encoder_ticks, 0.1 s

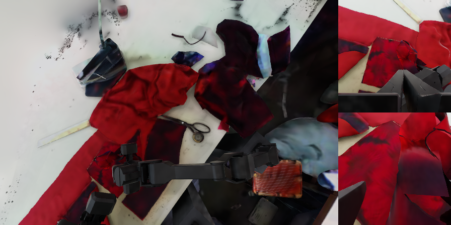R joints 48 137 116 -26 2 -2, 427 227 83, 49 47 -74, 74 -67 6, 86. L joints 15 98 116 -77 8 -9, 389 305 307, 54 -1 -84, 30 -93 20, 0. Camera 354 12 836, 10 -11 -99, -74 -67 0
2590,3611,3370,1747,2073,2024,86,2215,3165,3372,1177,2143,1950,0

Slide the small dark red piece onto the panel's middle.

2597,3635,3398,1737,2079,2021,86,2225,3192,3382,1177,2151,1932,0
